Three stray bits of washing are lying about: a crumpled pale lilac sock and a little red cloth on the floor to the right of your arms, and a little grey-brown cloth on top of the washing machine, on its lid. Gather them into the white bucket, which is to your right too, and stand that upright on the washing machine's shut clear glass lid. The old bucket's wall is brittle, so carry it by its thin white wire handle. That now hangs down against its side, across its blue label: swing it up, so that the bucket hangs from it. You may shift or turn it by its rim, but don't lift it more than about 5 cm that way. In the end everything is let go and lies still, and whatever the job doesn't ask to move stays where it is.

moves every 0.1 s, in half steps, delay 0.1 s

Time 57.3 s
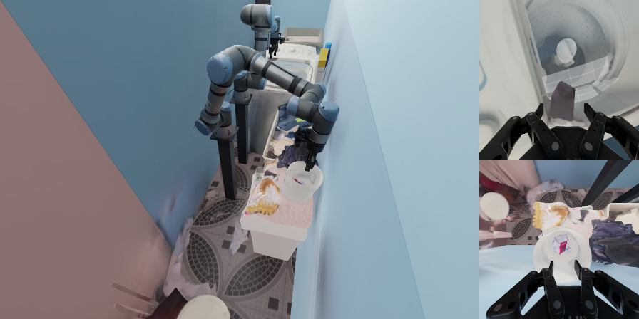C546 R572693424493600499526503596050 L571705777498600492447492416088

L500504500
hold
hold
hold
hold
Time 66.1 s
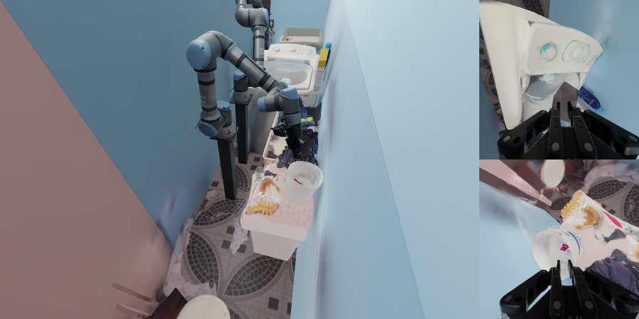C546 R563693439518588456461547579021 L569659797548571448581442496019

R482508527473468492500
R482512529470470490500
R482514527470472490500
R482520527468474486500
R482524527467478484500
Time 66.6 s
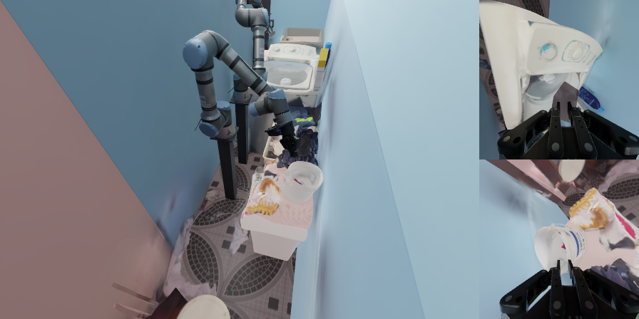C546 R560694444530580448451560564021 L569659797548571448581442496019

R482528527467480483500
R483526523473484484500
R485530520473488484500
R484532518475492483500
R484536516475494481500
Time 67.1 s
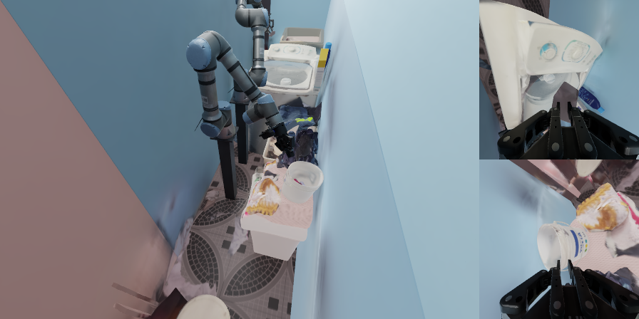C546 R558698447542568440452573549021 L569659797548571448581442496019

R484538516475494481500
R486542516475496479500
R486542514475496479500
R486544514473496478500
R486544512473496478500
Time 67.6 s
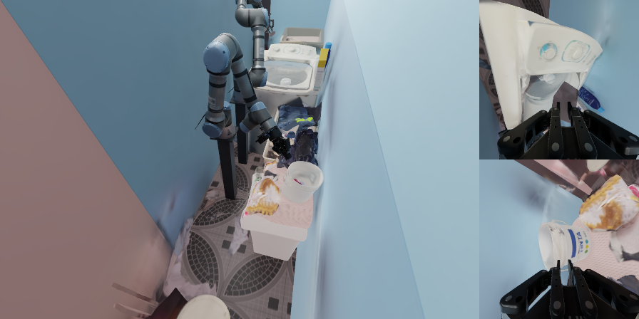C546 R556704450550555433458583537021 L569659797548571448581442496019

R489534510479498483500
R489532508482498484500
R493532505482498484500
R494532503482498484500
R494534503482498484500
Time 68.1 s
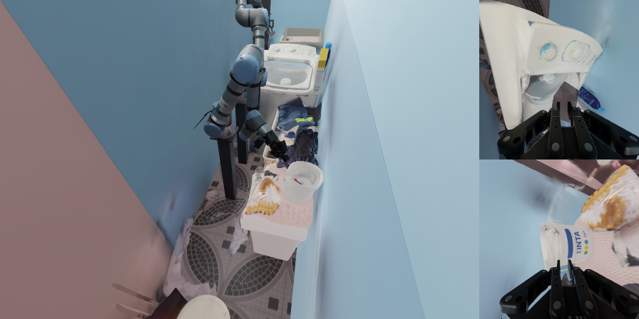C546 R555709451556542428466590527021 L569659797548571448581442496019

R494532501484498486500
R496530501484498486500
R496522501488498490500
R498522500489498492500
R500520498491500493500
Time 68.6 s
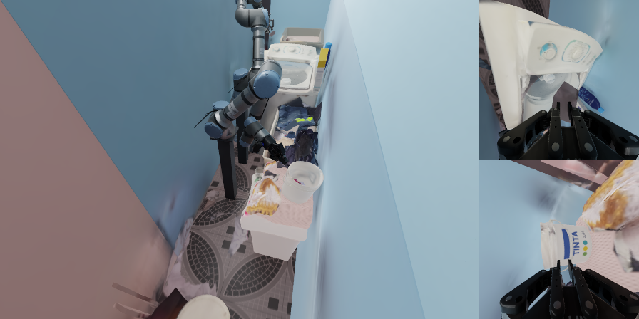C546 R554714451559532426473594519021 L569659797548571448581442496019

R500520498491500493500
R502518498491500493500
R502518498491500493500
R502516498493498493500
R500516498493498495500
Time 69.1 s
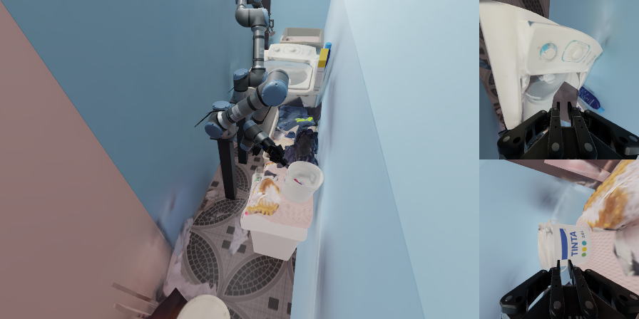C546 R554716451560526425476596514021 L569659797548571448581442496019

R500514498493498495500
R499512496495500495500
R499512496495500495500
R500510498495500497500
R500510498
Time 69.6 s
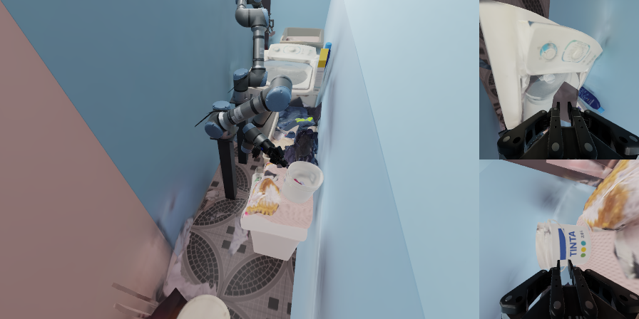C546 R554718450562522424479597511021 L569659797548571448581442496019

R500510498495500497500
R500510498
R500510498495500497500
R500508498
R500508498495500497500
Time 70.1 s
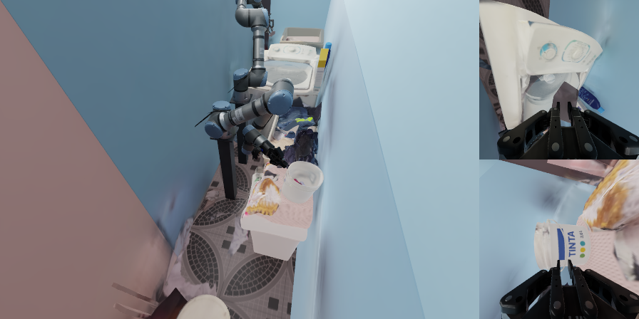C546 R554719450562519424480598509021 L569659797548571448581442496019

R500508498
R500510498495500497500
R500508498
R500508498
R500504498
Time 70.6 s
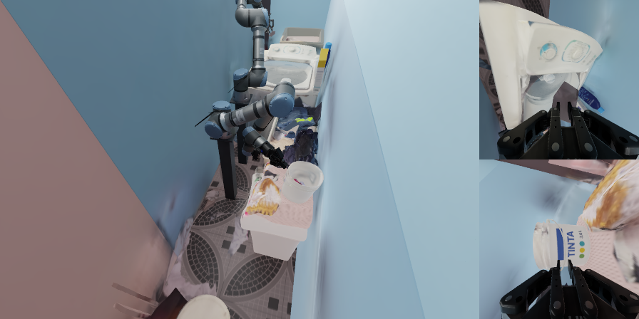C546 R554721450563517424482598507021 L569659797548571448581442496019

R500504498
hold
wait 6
R507502491
R514506482500498498500
R519510475
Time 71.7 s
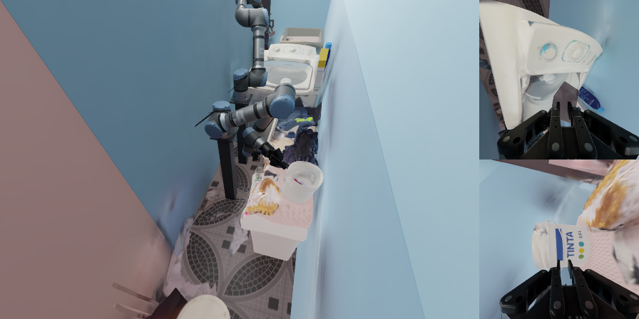C546 R554721450563516424482598507021 L569659797548571448581442496019

R524510468
R524506468500496498500
R524502470
R517486479
R512474488
